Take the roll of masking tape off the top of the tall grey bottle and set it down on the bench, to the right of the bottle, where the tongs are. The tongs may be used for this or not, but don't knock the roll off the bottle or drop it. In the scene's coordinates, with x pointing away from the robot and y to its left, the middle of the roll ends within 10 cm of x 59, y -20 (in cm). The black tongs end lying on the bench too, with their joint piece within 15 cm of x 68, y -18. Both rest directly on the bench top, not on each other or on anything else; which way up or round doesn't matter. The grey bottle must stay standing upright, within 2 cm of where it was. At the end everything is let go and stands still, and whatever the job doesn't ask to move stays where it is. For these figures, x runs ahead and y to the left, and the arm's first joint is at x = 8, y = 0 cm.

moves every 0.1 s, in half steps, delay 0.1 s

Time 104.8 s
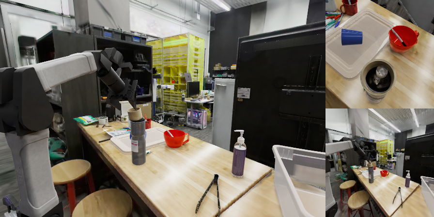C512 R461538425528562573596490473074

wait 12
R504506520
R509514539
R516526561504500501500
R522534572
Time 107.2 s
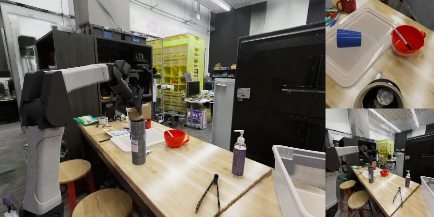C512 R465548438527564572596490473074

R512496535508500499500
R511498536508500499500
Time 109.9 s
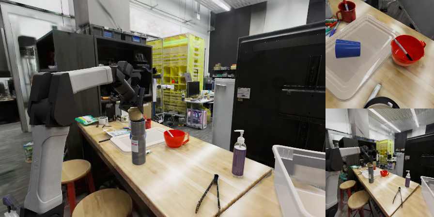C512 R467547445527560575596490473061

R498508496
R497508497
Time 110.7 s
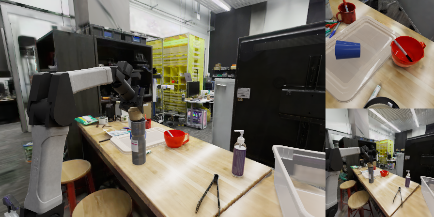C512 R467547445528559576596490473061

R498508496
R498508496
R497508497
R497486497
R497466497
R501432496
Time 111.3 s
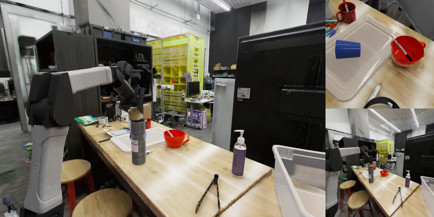C512 R467547445528559576596490473061

R504402501
R533400492
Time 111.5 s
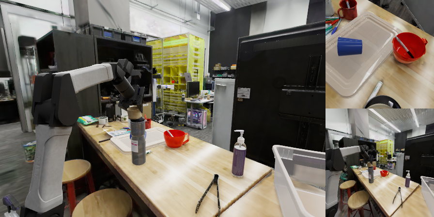C512 R467544445526563574596492474061

R558418476
R572450462
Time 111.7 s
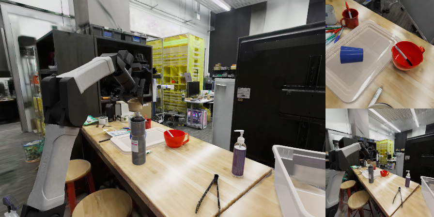C512 R468535446526560576596493473061

R585482462494500495490
R581498464494496495490
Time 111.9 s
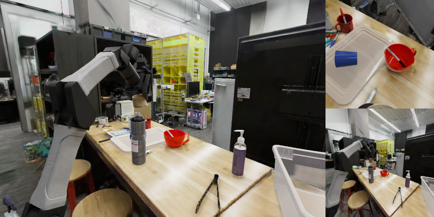C512 R475531443527559576595494470061

R578504464494494495490
R559494474498492493490
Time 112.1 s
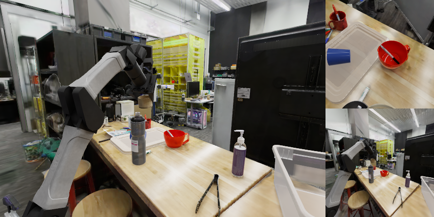C512 R481533440527562574595495470061

R561496481501496490490
R563502483502498491490
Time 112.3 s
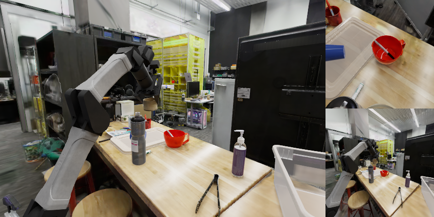C512 R487535437527564572595496469061

R574512482502502491490
R563506488504502490490
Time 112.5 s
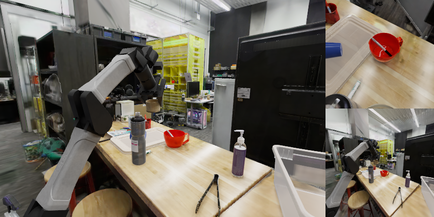C512 R490536435526565571595497469061

R562524490504506490490
R558528497506510487490
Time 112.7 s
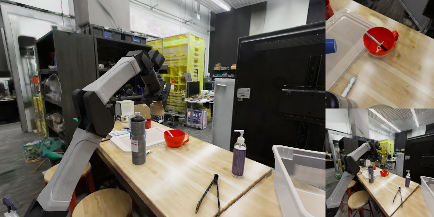C512 R495543432525570567594499466061

R562502501515512479490
R562448517527510468490
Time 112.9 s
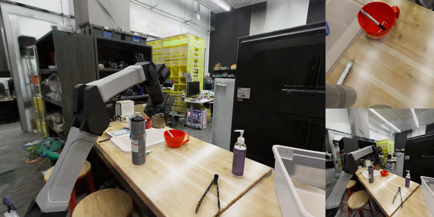C512 R496556429520578560593503464061

R571442516529516467490
R573458510525522471490
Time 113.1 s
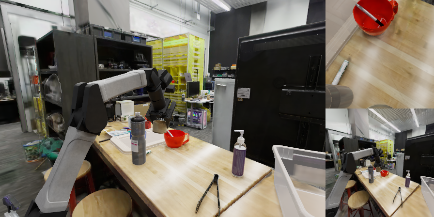C512 R498559430522577560593503463061

R572482502519526474490
R568480503517524477490
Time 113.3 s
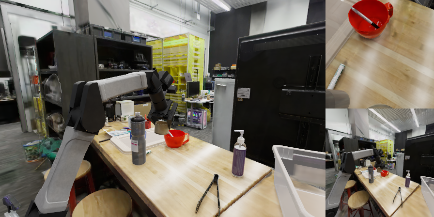C512 R500561429524576561592503461061

R571484503515526476490
R574484506515526476490
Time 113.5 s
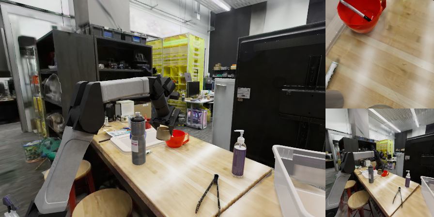C512 R502567428526578557589503455061

R578502504514528478490
R570490505513524479490
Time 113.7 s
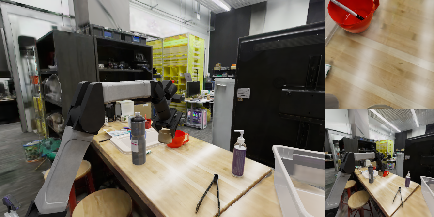C512 R505572427528578555587503451061

R574496506513524479490
R579504510513526479490
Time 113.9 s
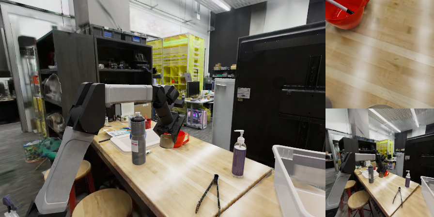C512 R507575426530579553584504446061

R581528507509526481490
R574522506506522484490
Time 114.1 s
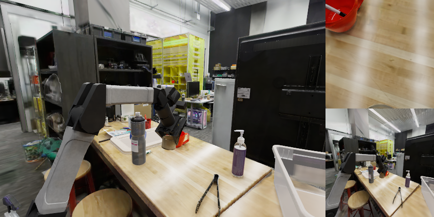C512 R508577425533578553582504443061

R574534509506520484490
R572544509506520484490
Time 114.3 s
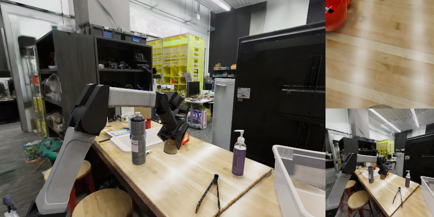C512 R511582424535580550579504438061

R572558509505520485490
R567542511504518483490
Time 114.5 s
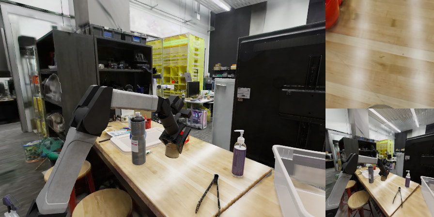C512 R513587423536580548576504436061

R565544514506514481490
R561538515508510478490
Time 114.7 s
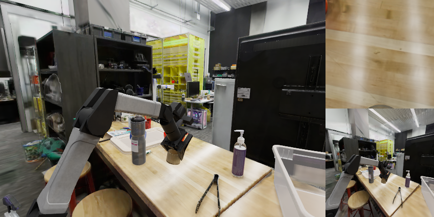C512 R514594422536582545574504433061

R561536518511506478490
R559522517510506479490
